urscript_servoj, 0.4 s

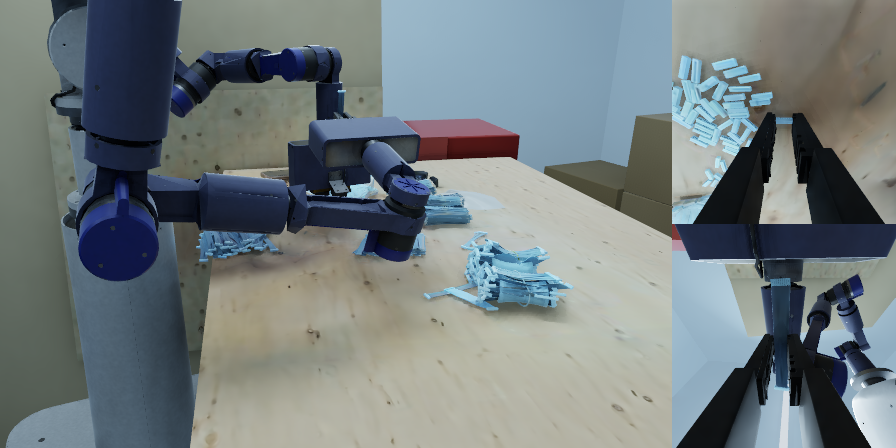R joints -101 97 91 -90 94 88 79, 370 -26 210, 9 98 18, -100 9 0, 9. L joints 50 99 -18 -72 -35 94 18, 375 42 14, 0 0 -100, -100 -2 0, 12. Camera -4 -915 365, 36 87 -33, 93 -38 0
servoj([-1.7590, 1.6883, 1.5827, -1.5664, 1.6395, 1.5327, 1.3705]) # right
rq_move(226) # right
servoj([0.8760, 1.7347, -0.3132, -1.2639, -0.6093, 1.6381, 0.3131]) # left
rq_move(219) # left

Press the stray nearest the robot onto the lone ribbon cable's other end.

rq_move(244) # right
servoj([0.9110, 1.6430, -0.4164, -1.4274, -0.6629, 1.5643, 0.3810]) # left
rq_move(231) # left
